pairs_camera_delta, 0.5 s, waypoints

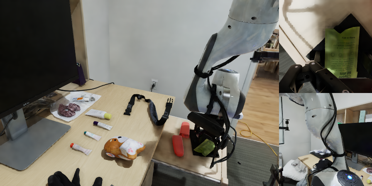R 287 228 820, -5 88 46, -62 -39 68, 73. Camera 519, 5 -88 -46

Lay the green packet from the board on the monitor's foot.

position x=+0 y=+1 z=+2 rotation rx=-0.1 ry=+0.4 rz=+0.0 grip=-59
